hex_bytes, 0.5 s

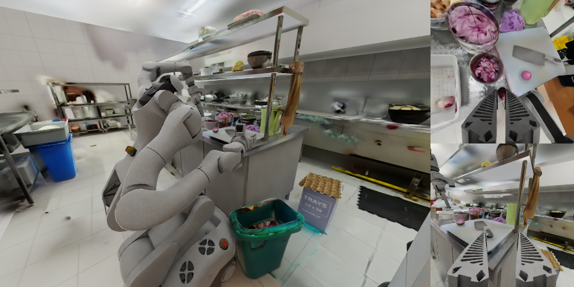R 175 256 828, 34 7 94, 94 -7 -33, 87. L -109 211 1275, 32 94 -12, 31 -22 -92, 21. Camera 352, 0 34 94, 100 1 0

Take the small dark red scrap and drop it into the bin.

919609A0F9F38F771353B955B258A36D28338AEDF7
